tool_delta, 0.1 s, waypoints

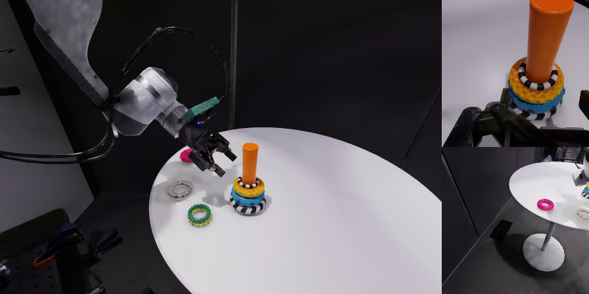R 20 315 459, 74 57 -35, -43 0 -90, 81. Camera 428, -1 48 88, 100 2 0

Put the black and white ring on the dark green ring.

R510501529500500500499
